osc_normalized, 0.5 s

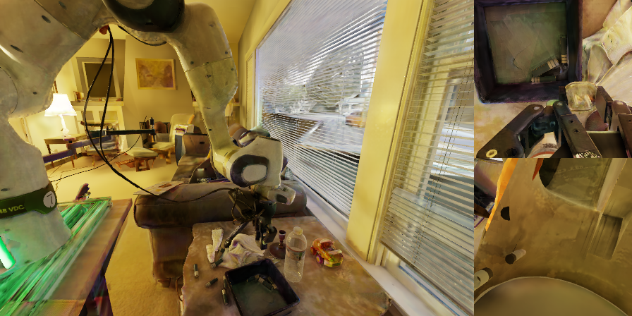R 570 24 144, -2 -1 -100, -6 100 0, 35. Camera 346 -469 579, 26 93 -27, 96 -26 2

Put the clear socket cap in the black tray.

[-0.126, -0.286, -0.085, 0.003, -0.001, 0.157, 1.00]
